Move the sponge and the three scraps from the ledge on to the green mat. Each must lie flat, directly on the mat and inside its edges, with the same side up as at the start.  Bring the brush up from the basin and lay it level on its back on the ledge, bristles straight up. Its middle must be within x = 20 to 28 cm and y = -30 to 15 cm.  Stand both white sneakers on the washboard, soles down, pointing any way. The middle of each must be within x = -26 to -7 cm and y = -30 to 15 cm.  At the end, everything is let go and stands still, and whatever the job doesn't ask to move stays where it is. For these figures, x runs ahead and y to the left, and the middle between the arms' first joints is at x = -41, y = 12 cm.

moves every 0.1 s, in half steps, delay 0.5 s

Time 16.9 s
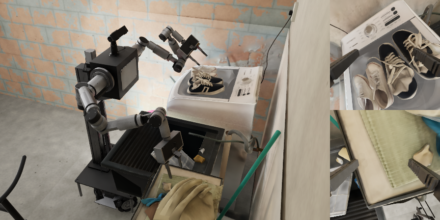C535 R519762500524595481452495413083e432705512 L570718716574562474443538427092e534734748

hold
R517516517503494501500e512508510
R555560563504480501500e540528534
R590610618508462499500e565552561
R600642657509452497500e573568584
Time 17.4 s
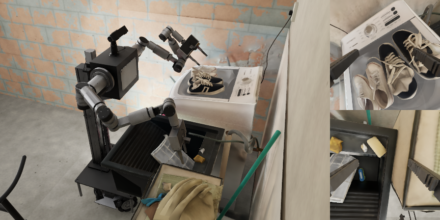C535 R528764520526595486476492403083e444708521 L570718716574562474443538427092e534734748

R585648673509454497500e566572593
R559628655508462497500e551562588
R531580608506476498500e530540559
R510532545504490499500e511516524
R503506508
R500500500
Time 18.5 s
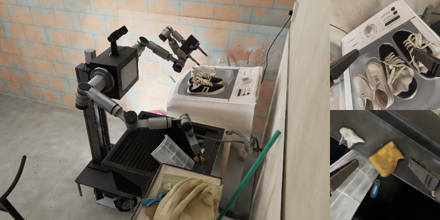C535 R552803564530595507520501402083e461725543 L570718716574562474443538427092e534734748

R516518496e512502521
R516520496e510504522
R506510500e504502511
hold
hold
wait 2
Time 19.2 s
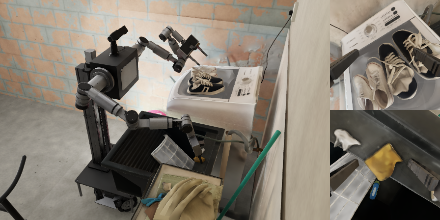C535 R554805563530595507520501402083e462725545 L570718716574562474443538427092e534734748

R500504500
R501506502
R500506500
R500508500
R501508502500500500495
R501506502500500500495
R500504500498500501491
R500502500498500501491
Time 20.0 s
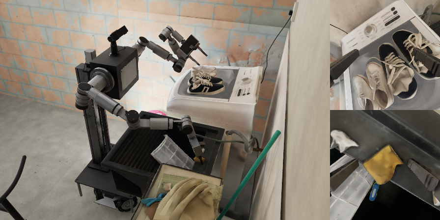C535 R555807563530595507520501402083e462726547 L570718716574562474443538427092e534734748

R500500500500500500491
R501500502502500499491
R500500500500500500491
R500500500500500500491
R500500500500500500491
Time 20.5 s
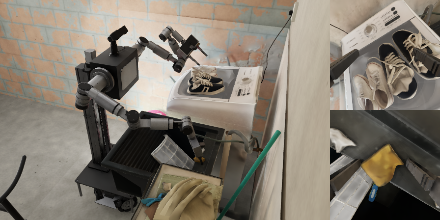C535 R555808563530595506520500402074e463726547 L570718716574562474443538427092e534734748

R500500500500500500491
R500500500500500500495
R500500500500500500495
R500490500500500500495
R500478500500500500506
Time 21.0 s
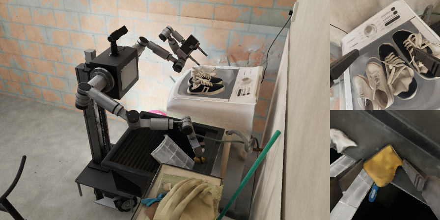C535 R555808564530595506520500402063e463726547 L570718716574562474443538427092e534734748

R500476500
R502474499
R500484500
R500494500
hold
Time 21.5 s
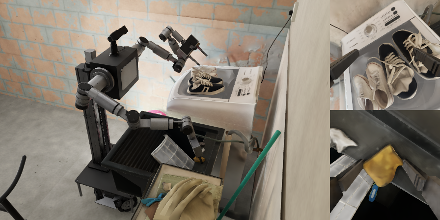C535 R555807564530595506520500402062e463726547 L570718716574562474443538427092e534734748

hold
R500472483e495488487
R497400446503504497500e484458457
R488320409504508492500e466426425
R468286397502508489500e450412416
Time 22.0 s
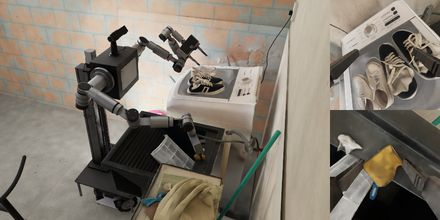C535 R555803564530595506520500402063e462723545 L570718716574562474443538427092e534734748

R453304406502504489500e445420424
R458370439502502493500e459448453
R484448474e483478483
R496490495
hold
hold
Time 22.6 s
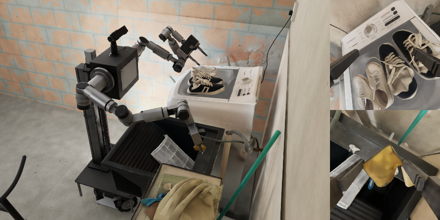C535 R550765546536593507516502401063e456710533 L570718716574562474443538427092e534734748

hold
R481516424499518503500e480498480
R418544259498556511500e429492434
R430534304499546509500e443492449
R393532290500552506500e427492446
R372534279500556506500e418492445
R422518380499532504500e456496473
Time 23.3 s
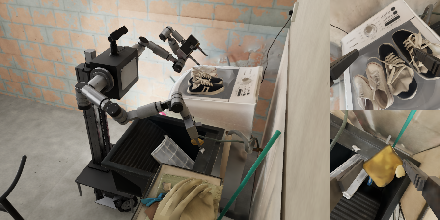C535 R546754538538592507513502401063e450703526 L570718716574562474443538427092e534734748

R487502481
hold
hold
hold
R501506502
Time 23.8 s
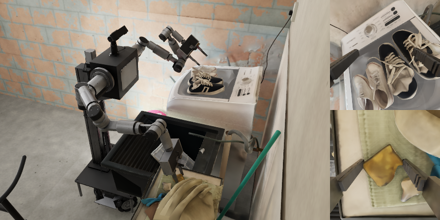C535 R520764483529595490466500406063e433702513 L570718716574562474443538427092e534734748

R499512503
R499514503
R499516503
R498510501500500500516
R500502500501500502516
R500500500500500500509
hold
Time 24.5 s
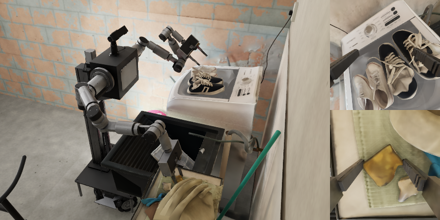C535 R520765482530595490466500406063e432702512 L570718716574562474443538427092e534734748

hold
hold
R498490501
R496480501
R496476501
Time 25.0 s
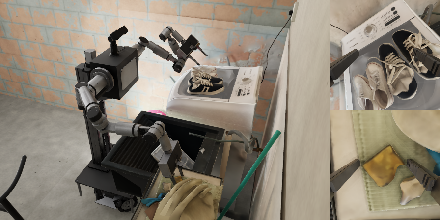C535 R520767483530595490466501406078e431703512 L570718716574562474443538427092e534734748

R496476501
R496476501500500500471
R498476501500500500471
R500486500500500500481
R500496500500500500493
hold
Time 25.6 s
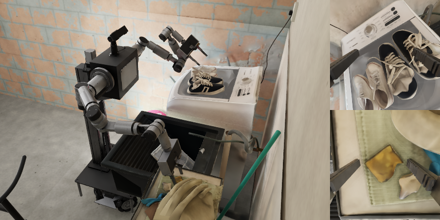C535 R519763483530595490466501406078e431702512 L570718716574562474443538427092e534734748

hold
hold
hold
R506504517499500503500e508504504
R523510556498502505500e524514513
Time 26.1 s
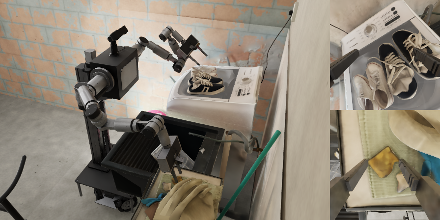C535 R519759483530595490465501406051e431700512 L570718716574562474443538427092e534734748

R538516597496504506500e540526522
R543516618493504505500e549534529
R545510622492506501500e551538535
R536504604492508496500e544534533
R519502563495504498500e527522520
R507502525e512508510
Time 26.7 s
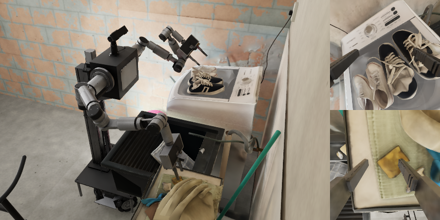C535 R522760491527595488464499407050e434702514 L570718716574562474443538427092e534734748

R501502504
hold
hold
hold
R511516507502508499500e510508509
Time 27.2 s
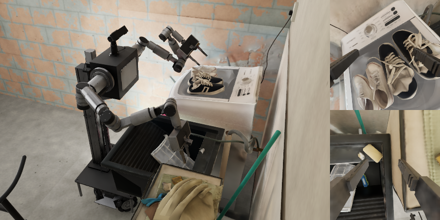C535 R531762516527595481460493409050e445710521 L570718716574562474443538427092e534734748

R536558523503522497500e533528531
R559606544505536496500e552554555
R562642565508544497500e562570577
R548656578508544497500e555574586
R529636574504536499500e538564575
R514588555502520499500e524540553
R504536524502506499500e508518521
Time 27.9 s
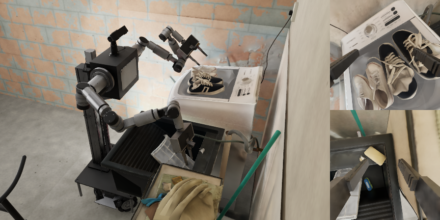C535 R536771519526594480448496415050e449714525 L570718716574562474443538427092e534734748

R501506504
hold
hold
hold
R500508500e501502504
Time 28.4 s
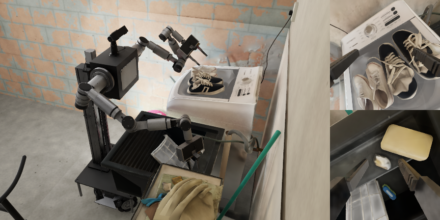C535 R544802535520595477424500435050e460728542 L570718716574562474443538427092e534734748

R501526497e500510506
R501528497e500510506
R497516499e501506504
R501504502
hold
hold
